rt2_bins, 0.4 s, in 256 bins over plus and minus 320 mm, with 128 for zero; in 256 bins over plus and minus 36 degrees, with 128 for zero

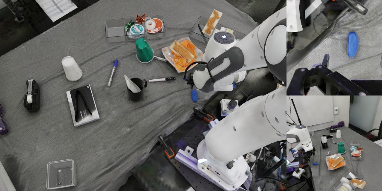R 245 -169 99, 0 2 -100, 67 74 1, 84. Camera 14 371 1055, 35 -29 -89, -65 -76 -1

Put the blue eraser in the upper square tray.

0 130 132 127 129 128 123 0
